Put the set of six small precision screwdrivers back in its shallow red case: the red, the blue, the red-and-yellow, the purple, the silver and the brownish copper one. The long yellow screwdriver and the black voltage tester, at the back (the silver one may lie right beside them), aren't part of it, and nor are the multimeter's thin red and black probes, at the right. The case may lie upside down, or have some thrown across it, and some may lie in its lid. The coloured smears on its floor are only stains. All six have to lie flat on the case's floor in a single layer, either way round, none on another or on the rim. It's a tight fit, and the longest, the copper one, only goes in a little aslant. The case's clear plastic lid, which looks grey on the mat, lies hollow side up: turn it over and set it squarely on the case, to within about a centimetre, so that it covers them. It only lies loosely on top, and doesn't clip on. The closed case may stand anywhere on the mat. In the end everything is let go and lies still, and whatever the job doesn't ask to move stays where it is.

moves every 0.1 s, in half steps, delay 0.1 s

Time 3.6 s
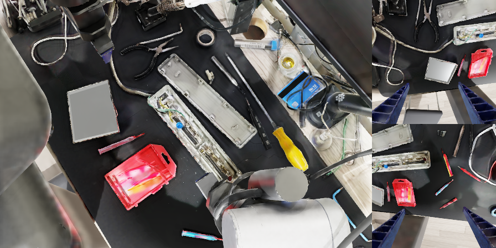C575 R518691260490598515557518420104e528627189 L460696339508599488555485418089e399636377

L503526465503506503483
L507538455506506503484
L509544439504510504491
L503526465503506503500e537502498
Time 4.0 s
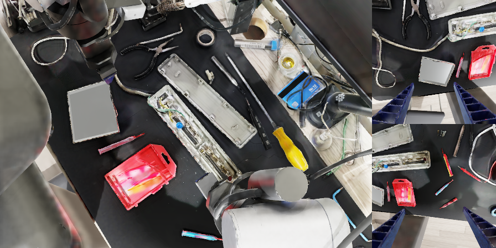C575 R518691260490598515557518420104e528627189 L461703331506599490552489415073e407640376

L504526466503504503484e537496498
L507536458506506503484
L508544441506510503491
L504528466503506503500
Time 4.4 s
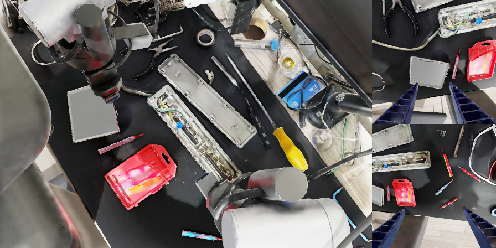C575 R518691260490598515557518420104e528627189 L462710322504600493549492413057e417644373

L504528466503506503483e540500490
L509538456506506503484e556504481
L507540449506508503491
L505528468
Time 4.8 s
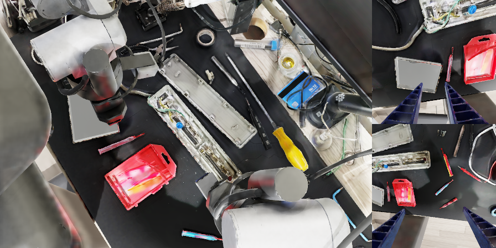C575 R518691260490598515557518420104e528627189 L464717313501600496545495411041e427647369

L504522475503504503483
L507522475503504503484e537496484
L505522473501504501491e539490486
L503518483
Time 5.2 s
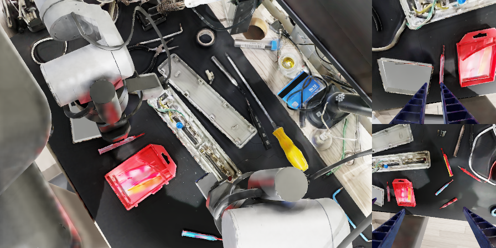C575 R518691260490598515557518420104e528627189 L464722306500600497543497410025e433650364

L502514485503502500500
L505510487
L503508489e523490492
L503508492503502500500e523486495
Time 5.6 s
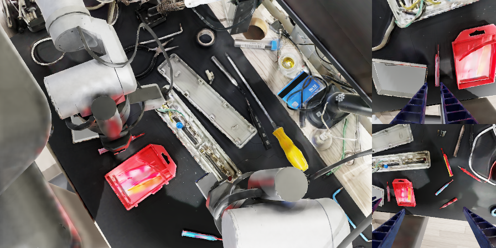C575 R518691260490598515557518420104e528627189 L465724303499600498542498409025e437650362

L502508493
L503508492
L503508492
L503506494
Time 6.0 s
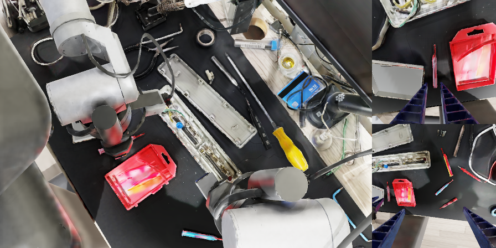C575 R518691260490598515557518420104e528627189 L465726302499600499540500409025e440649361

Le513490499
Le511488500
hold
hold
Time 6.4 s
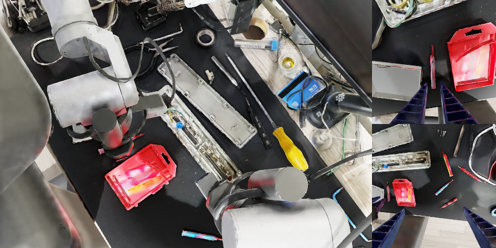C575 R518691260490598515557518420104e528627189 L466726301499600499540499408025e441648360

hold
L497530503501502501500
L496560501
L493546498
L496526498
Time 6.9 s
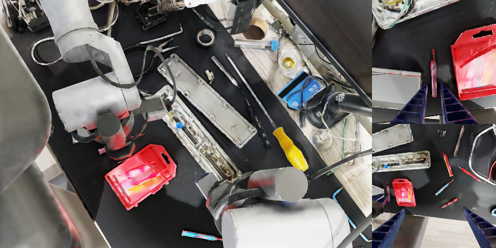C575 R518691260490598515557518420104e528627189 L465733302499600500540500408025e440650360

L500520497
L497514497500502500476
L500504497500502500476
L502500496500500500489
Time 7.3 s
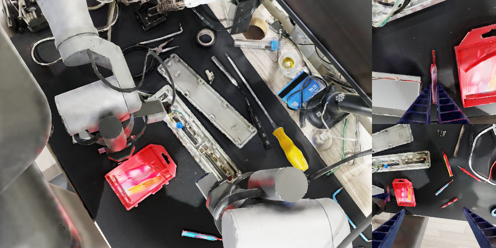C575 R518691260490598515557518420104e528627189 L465736302499600500540501408010e440652359

L500500497500500500493
L500500497499500499493
L501500499497500500493
L500478500
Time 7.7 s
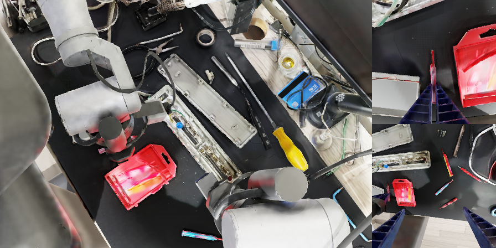C575 R518691260490598515557518420104e528627189 L465736301499600499539500408008e440652359

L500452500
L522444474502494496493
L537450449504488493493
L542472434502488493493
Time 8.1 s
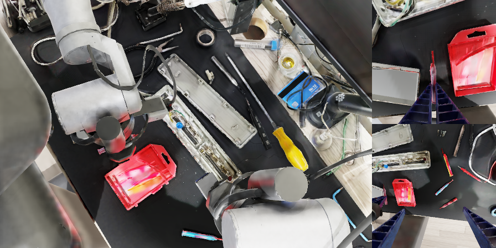C575 R518691260490598515557518420104e528627189 L467728298499600501543501410008e443650357

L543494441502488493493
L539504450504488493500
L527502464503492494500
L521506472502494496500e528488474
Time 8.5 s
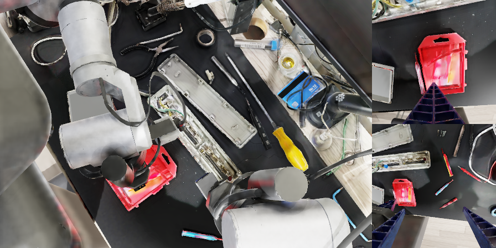C575 R518691260490598515557518420104e528627189 L475726286504600503551500414000e452652347

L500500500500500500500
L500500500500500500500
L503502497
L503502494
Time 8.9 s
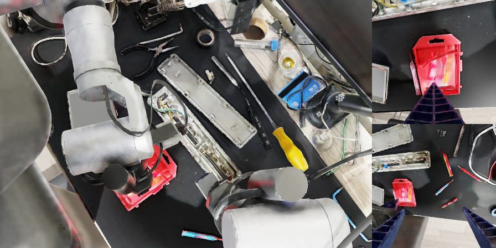C575 R518691260490598515557518420104e528627189 L476727285504600503553500415000e454651345

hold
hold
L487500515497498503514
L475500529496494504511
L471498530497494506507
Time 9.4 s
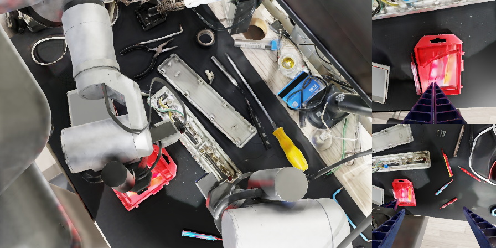C575 R518691260490598515557518420104e528627189 L474727287504600503554500416007e453651346

L481498512
L487498509497498503510e496484520
L485498514497498503510e494482522
L487498518499498501506
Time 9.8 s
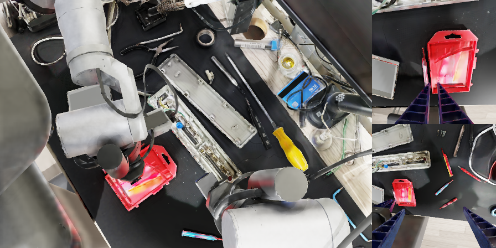C575 R518691260490598515557518420104e528627189 L470727290501600501556500417018e450650351

L487498512
L487500509
L490500507499498501500
L491500508
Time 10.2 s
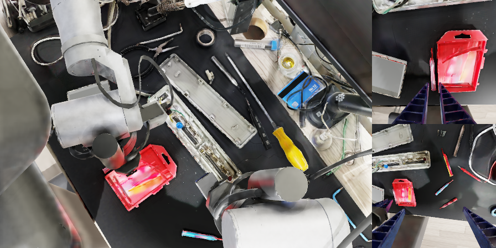C575 R518691260490598515557518420104e528627189 L468727293500600500557500418021e448648355

L491500508497498503500
L491500505
L496498501
L499498499
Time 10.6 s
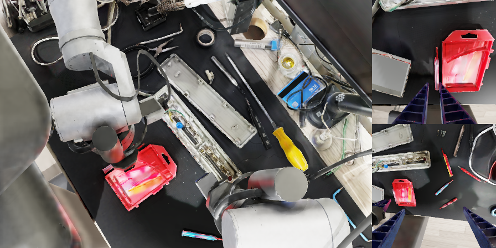C575 R518691260490598515557518420104e528627189 L467727295499600499558500419021e447648356

hold
hold
L499522499500502500500
L496544498500504500500
L493540498
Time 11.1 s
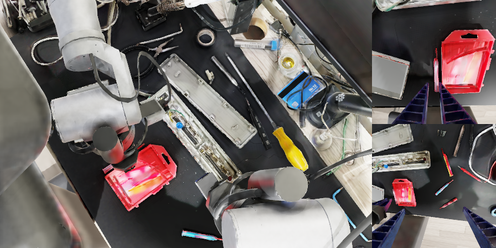C575 R518691260490598515557518420104e528627189 L467729294499600499557500418021e446649356

L496526498
L503512494
L506504492
L508500488
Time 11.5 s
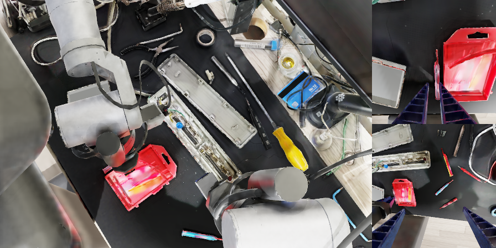C575 R518691260490598515557518420104e528627189 L466734294499600499557500418021e445651355

L510500488
L506504495
L501508501
L497512506
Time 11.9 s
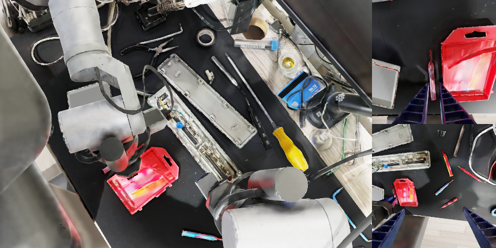C575 R518691260490598515557518420104e528627189 L468734292499600499557500418021e447652353

L496514507
L497510506500500500480
L500504503500500500480
L501502501500500500492
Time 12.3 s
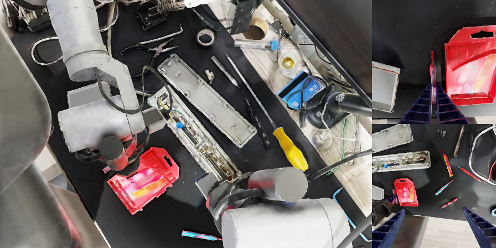C575 R518691260490598515557518420104e528627189 L467736293499600499557500418009e446652354

L501502501500500500493
L501502501500500500493
L501502501500500500493
L501478501
L500454503
L520444484502500496493e520490489
L535450467504500493493e536492469
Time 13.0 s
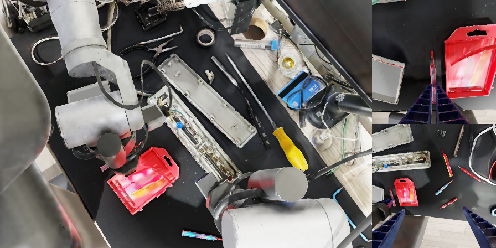C575 R518691260490598515557518420104e528627189 L467731293499600499557500418008e447650353

L543472449504498493493
L545494455504498493493
L540504463503498494493
L528502477
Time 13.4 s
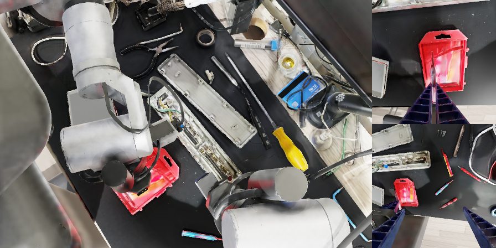C575 R518691260490598515557518420104e528627189 L475726284503600502558500418008e454650345

L522506482503500497493e523486478
L520510484504500496493e523484478
L516510485
L513508488
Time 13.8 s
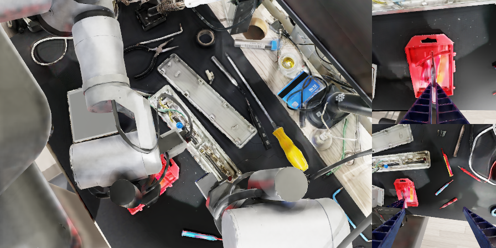C575 R518691260490598515557518420104e528627189 L479728280505600504558500419008e459649340

L513506491500500497493
L512506492
L509506492
L509506492501500499493e512490489
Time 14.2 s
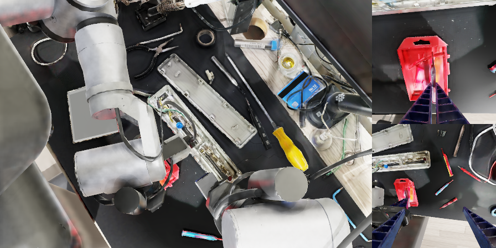C575 R518691260490598515557518420104e528627189 L481729278506600504558500419008e460649337

L509506492e513488488
L506504495
hold
hold
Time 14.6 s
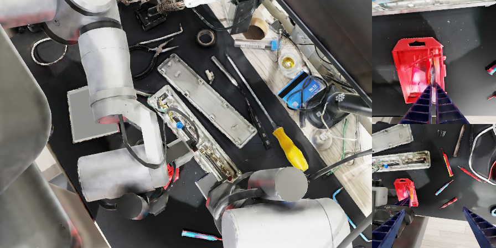C575 R518691260490598515557518420104e528627189 L483730277506600504558500419008e461648336

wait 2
L503512497501496499493
L503526494501492499493
L495522491
L486512491
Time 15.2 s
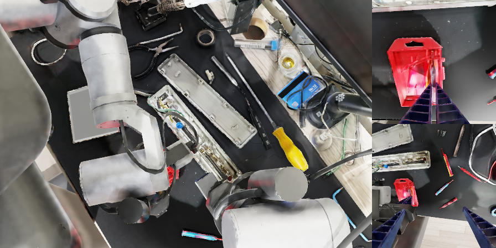C575 R518691260490598515557518420104e528627189 L483733276507600505561500421008e461649334

L490510493493500510493
L494514497487502518493
L505510506491498511493
L505504506
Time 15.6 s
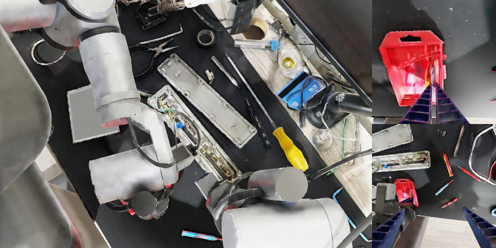C575 R518691260490598515557518420104e528627189 L481735274500600500560500420008e460650335

L501500501500498500514
L501500501500498500507
hold
hold
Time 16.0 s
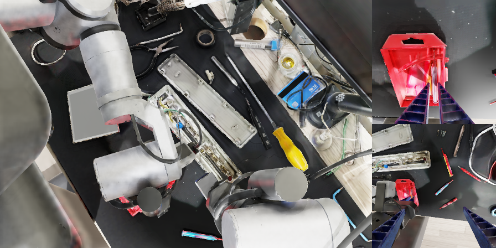C575 R518691260490598515557518420104e528627189 L482735275499600499561500421016e460650335

hold
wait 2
L501480501
L501458501
L501430499
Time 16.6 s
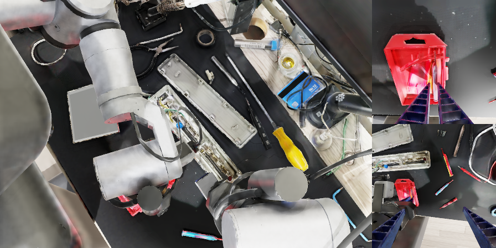C575 R518691260490598515557518420104e528627189 L482733275499600499561500421015e460650336

L499412499500502497500
L503442497
L502480496
hold
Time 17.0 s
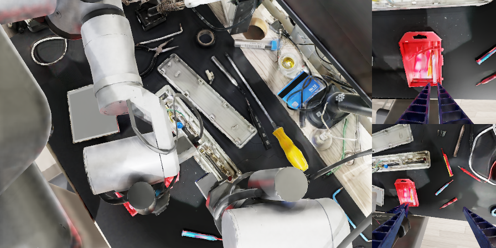C575 R518691260490598515557518420104e528627189 L482720275500600499561499421015e462645338

hold
R524510505497504500488 L486492526
R548520510494506500488 L475486553
R559526513496508498493 L471486565
R535516508 L480490535
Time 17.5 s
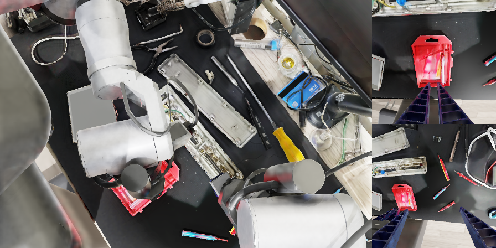C575 R524694261491599513555516418092e529628191 L479719282500600500561500421015e460643344

R531524507496506498478e509496516 L482490536
R542538510493510498478e510502526 L474486551500502500500e476474550
R552544509492512497487 L469486564e465470560
R528528507496508498500 L482490536
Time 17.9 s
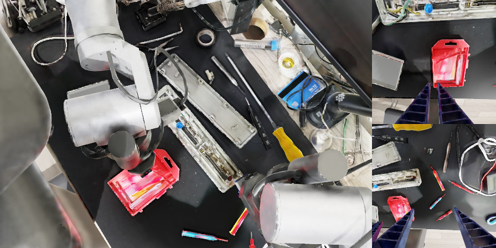C575 R533700263494599510550512414071e531629195 L475716292500600500561500421015e454640354

R528528507494508500478 L482492536
R542538510493510498478 L476488550499502501500
R548544510492512497488 L469486564
R527528505494508497500 L480490535
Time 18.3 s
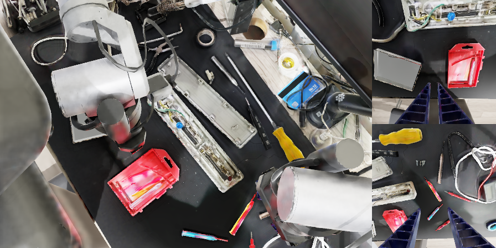C575 R541707264496600506544507411049e532633201 L471714303500600500560500420015e448636363

R527530505496508498479e508500523 L480490535500502500500
R538540508493510498479e507506534 L476486550
R545548507492512497489 L471486563
R525530507496506498500 L483492535
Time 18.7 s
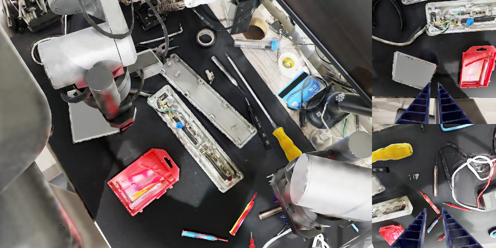C575 R548714266498600502538502408029e533635206 L466712313500600500559500420015e439631370

R513536502497504500495 L483490535
R508554503497502500495 L476486550
R506568500 L469486564500502500500e424476533
R501542499 L480492535e453490517
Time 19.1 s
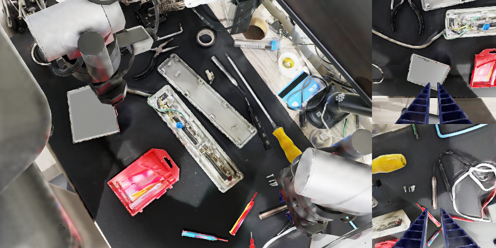C575 R551723267499600500536500407024e532638211 L462709323500600500559500419015e429626376

R500516497 L480492535
L476486550
L472484564
L485492536
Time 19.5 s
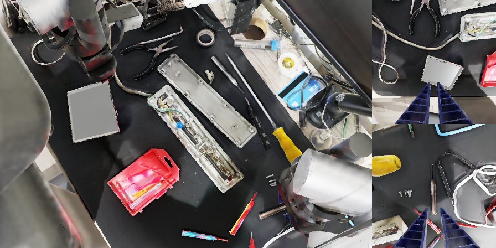C575 R551726267499600499536500407024e531640212 L457707333500600500558500419015e417621380

L483492538
L476488550
L474486560
L483492538500500500500
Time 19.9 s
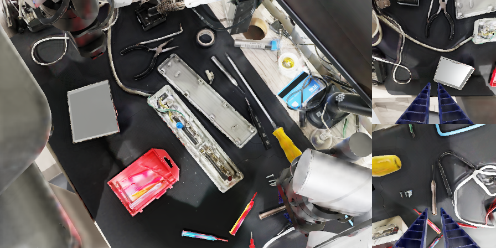C575 R551726267499600499536500407024e531640212 L453704343500600500558500418015e407615382

L488494531
L486494529
L488494531
L489494524
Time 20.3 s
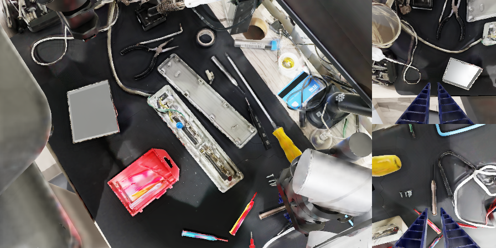C575 R551726267499600499536500407024e531640212 L450703350500600500557500418015e400610381

L492496518
L492498515e483500497
L494498511
L494498511
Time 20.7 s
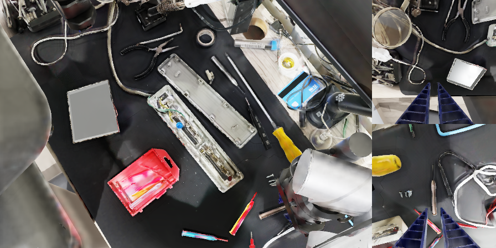C575 R551726267498600499536500407024e531640212 L449702354500600500558500418015e396608381

L495498510
L495498510
L495498510
L497498506
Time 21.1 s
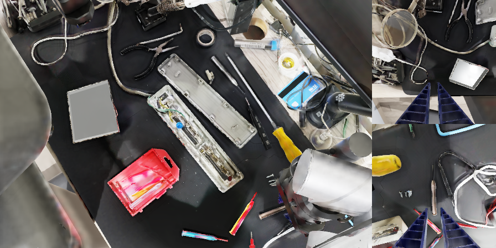C575 R551726267498600499536500407024e531640212 L448701356500600500558500418015e394607380

hold
hold
hold
R500530500
R503560500
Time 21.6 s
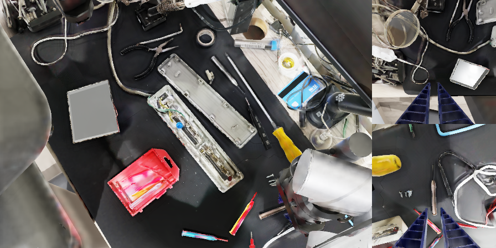C575 R552727267499600500536500407024e531641212 L448701357500600500558500418015e394607380

R499544496
R500522497
R501518501
R499514499500502500476
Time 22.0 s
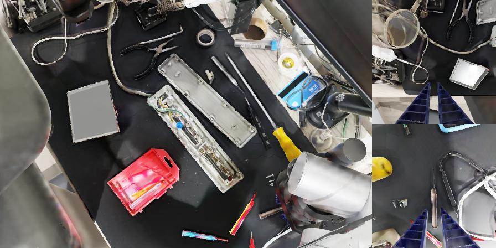C575 R552735267499600499536500407024e530644214 L447701356500600500558500418015e394607380

R500504497500502500476
R500498500500500500489
R500498500500500500493
R500498500500500500493
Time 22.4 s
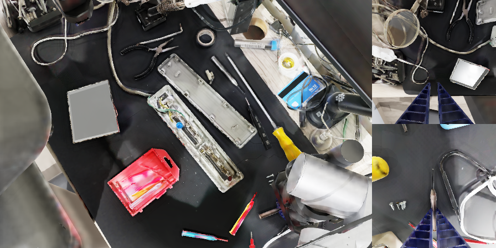C575 R551737267498600499535500406008e530644214 L447701356500600500558500418015e394607380

R500498500500500500493
R501474499
R501450499
R497418506
R488398508
R466430513503500497493
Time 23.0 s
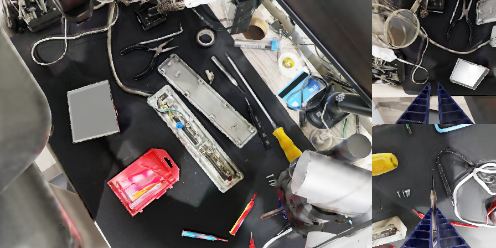C575 R550725266498600499535499406008e531641211 L447701356500600500558500418015e394607380

R441474516
R425494513501498499493
R457496507
R457500507
